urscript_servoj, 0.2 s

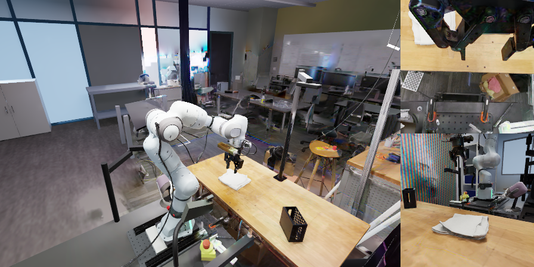R joints -1 -30 -2 -147 -3 109 -4, 339 -26 294, -16 -2 -99, 5 -100 2, 65. Camera -402 -784 1000, 51 76 -40, 83 -56 0
servoj([-0.0205, -0.5150, -0.0264, -2.5655, -0.0567, 1.8944, -0.0713])
rq_move(69)

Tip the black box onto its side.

servoj([-0.0505, -0.2053, -0.0949, -2.3554, -0.1999, 1.9065, -0.3015])
rq_move(140)
